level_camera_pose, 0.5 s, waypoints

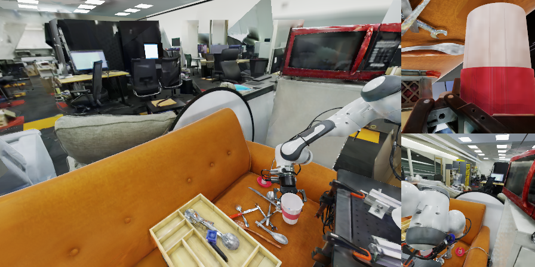R 428 734 512, -10 58 -81, 95 -19 -26, 83. Camera 903, -1 49 87, 100 3 0
R607684378490558419595481474083

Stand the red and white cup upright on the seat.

R607684378481542411598500479042
